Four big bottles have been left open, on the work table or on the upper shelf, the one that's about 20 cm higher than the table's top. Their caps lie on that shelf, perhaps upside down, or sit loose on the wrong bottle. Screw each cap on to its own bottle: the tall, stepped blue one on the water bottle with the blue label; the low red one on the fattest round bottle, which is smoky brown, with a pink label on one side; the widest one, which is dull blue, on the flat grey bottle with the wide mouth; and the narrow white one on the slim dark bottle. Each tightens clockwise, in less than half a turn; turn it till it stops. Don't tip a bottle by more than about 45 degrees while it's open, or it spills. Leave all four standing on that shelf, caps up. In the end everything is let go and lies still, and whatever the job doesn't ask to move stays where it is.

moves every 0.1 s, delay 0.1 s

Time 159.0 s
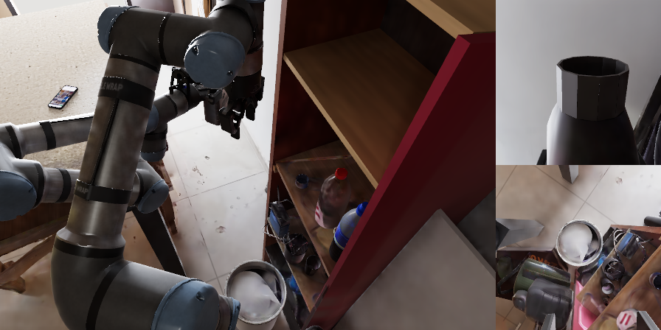C553 R498648388500600501547499588064 L472684477555526580582500443060

R531607559499465500500
R524587544499472500500
R524596539499470500500
R524604533500468500500
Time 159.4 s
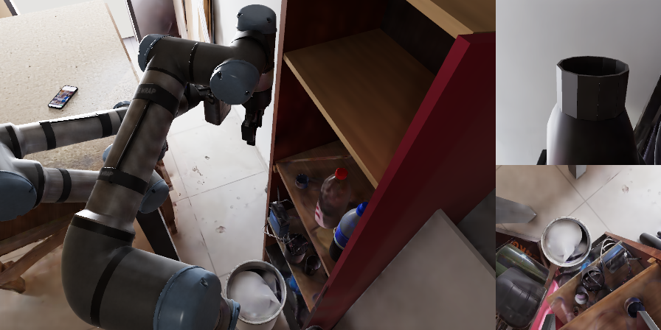C553 R504670402500600500523500597064 L472684477555526580582500443060

R525617529500464500500
R524626522500462500500
R518599514500470500500
R515597506500471500500
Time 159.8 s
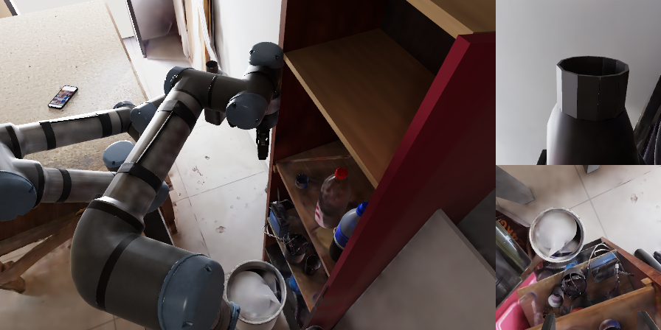C553 R510700409500600501491499600064 L472684477555526580582500443060

R512593499500472500500
R510593494500472500500
R508587490499474500500
R506574488499478500500
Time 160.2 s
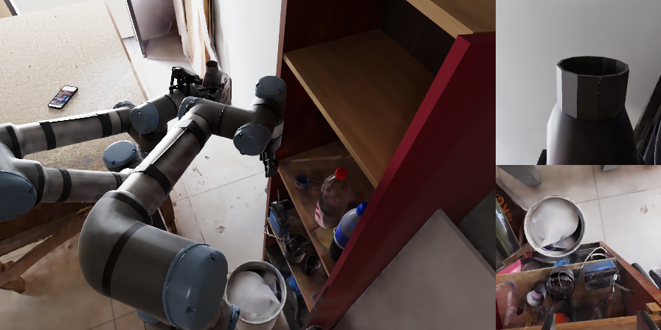C553 R513719409500600501471499596064 L472684477555526580582500443060

R504556489499483500500
R502536492500489500500
R501521495500493500500
R501511497500497500500
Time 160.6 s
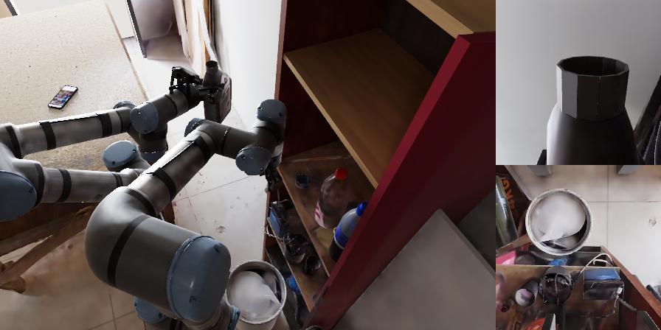C553 R514732406500600500459500591064 L472684477555526580582500443060

R501506499
R500503499
R500502499
hold
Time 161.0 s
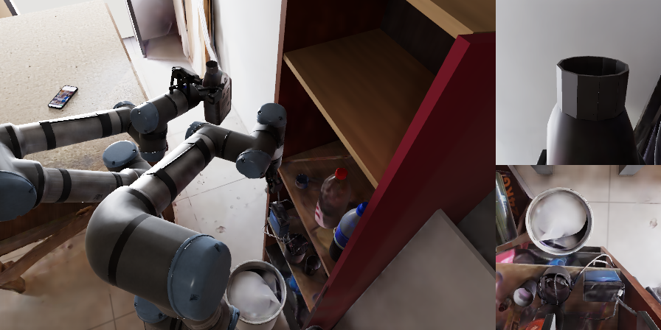C553 R514733406500600500458500591064 L472684477555526580582500443060

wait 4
R509500505
R531502517
R560506530
R588511539
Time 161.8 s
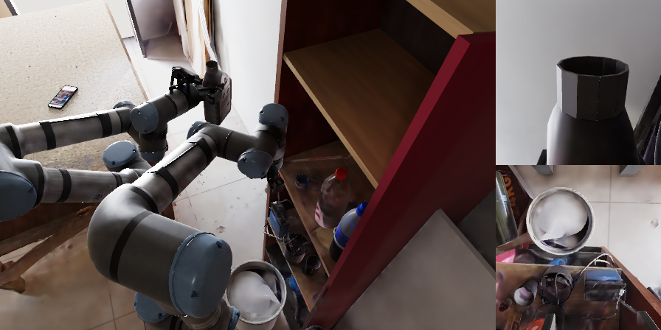C553 R518734408500600500458500591064 L472684477555526580582500443060

R602517540
R593518533
R569515522
R543510513
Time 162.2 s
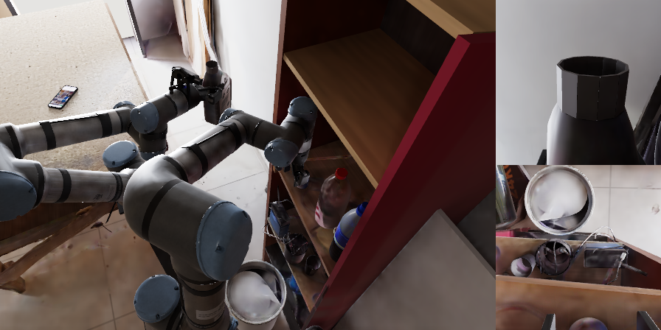C553 R541738417500600500458500591064 L472684477555526580582500443060

R524506507
R512502504
R506501502
R503500501
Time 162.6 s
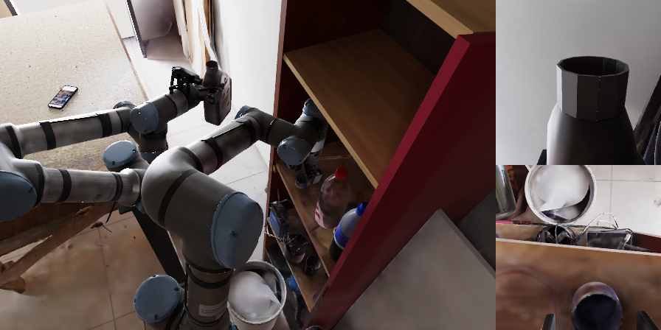C553 R545739418500600500458500591064 L472684477555526580582500443060

hold
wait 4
R498505501
R498511501
R497517501
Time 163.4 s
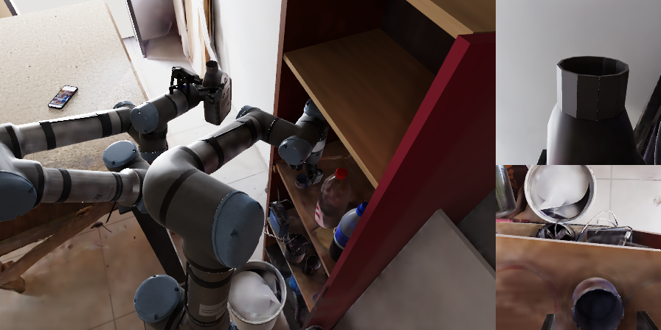C553 R546739419500600500458500591064 L472684477555526580582500443060

R497521501
R498522501
R498522500
R498520500
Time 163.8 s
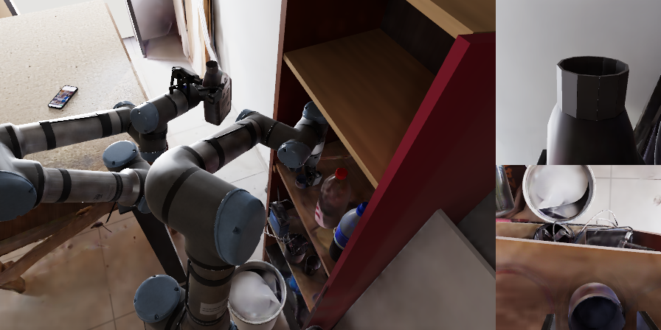C553 R546744419500600500458500591064 L472684477555526580582500443060

R498515500500500500460
R499510500500500500460
R499506500500500500460
R499504499
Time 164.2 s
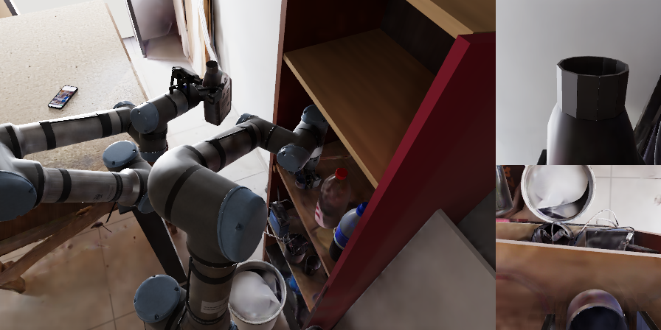C553 R545747419500600501458500591055 L472684477555526580582500443060

R499503499499500500460
R499503499499500500460
R499502499499500500460
R499502499499500500460
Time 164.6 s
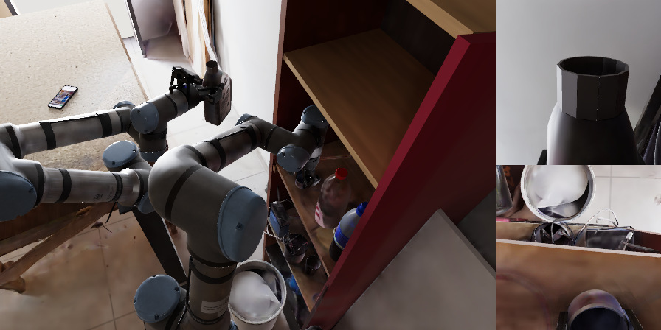C553 R545747419501600500458500591045 L472684477555526580582500443060

R499502499
R499502499
R499502499
R499502499
R499494499
R499485499
R499476499
R499468500
R500472501
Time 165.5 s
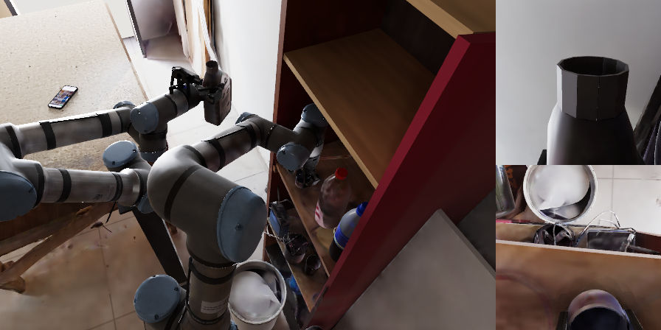C553 R545743419500600499458501591045 L472684477555526580582500443060

R500480500
R500487500
R500492500
R500495500
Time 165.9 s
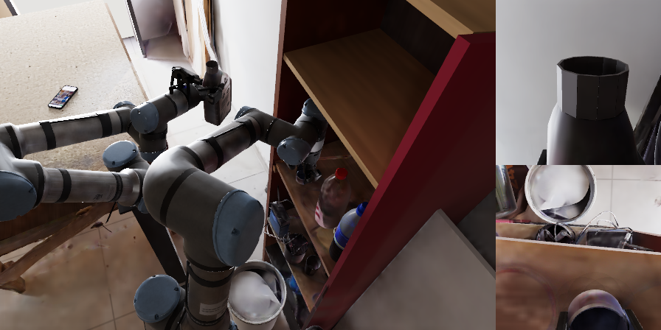C553 R545740419500600499458501591045 L472684477555526580582500443060

R500496500
R500497501
hold
hold
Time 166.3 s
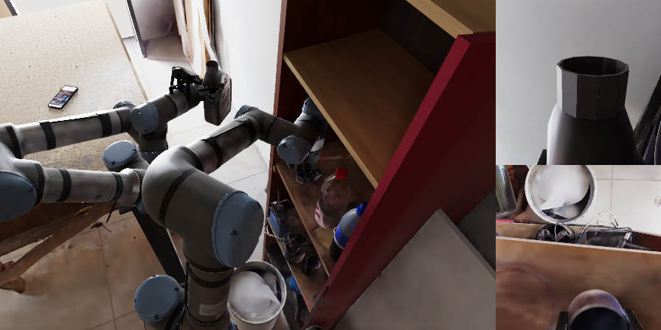C553 R545739419500600500458500591045 L472684477555526580582500443060

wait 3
R491496498
R468483492
R440469483
R416460472
